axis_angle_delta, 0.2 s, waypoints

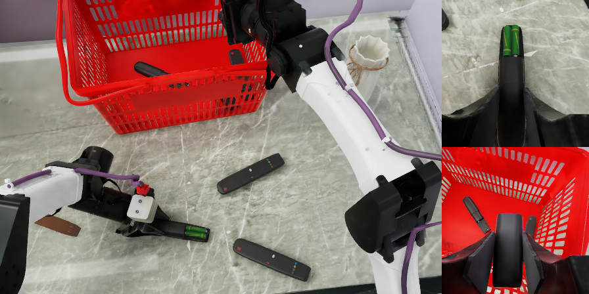R 583 -29 281, 84 40 -37, 44 -90 1, 34. L 250 123 28, -18 -87 -45, -98 20 0, 32. Camera 14 0 870, 44 0 -90, -1 -100 0

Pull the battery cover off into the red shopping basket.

right position: 0.2 -0.1 -0.4; rotation: 0.19 0.52 -0.83 0.9; gripper: 0.0
left position: 0.0 0.0 0.0; rotation: 0.97 0.23 -0.02 0.3; gripper: 0.0
